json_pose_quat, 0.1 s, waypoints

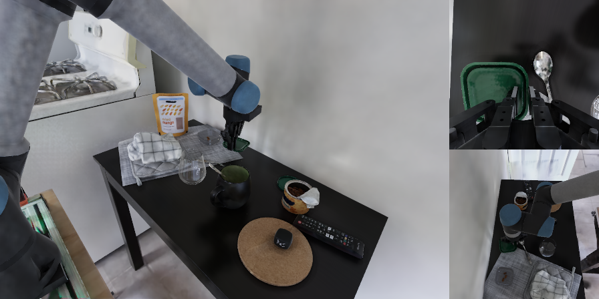R 639 28 81, 0 0 -100, -97 -23 0, 13. Camera 109 -445 515, 61 58 -54, 71 -70 5
{"arm": {"position": [0.639, 0.028, 0.081], "rotation": [0.001, 0.784, -0.620, -0.001], "gripper": 0.013}}

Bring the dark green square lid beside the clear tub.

{"arm": {"position": [0.639, 0.073, 0.081], "rotation": [0.001, 0.757, -0.653, -0.001], "gripper": 0.000}}
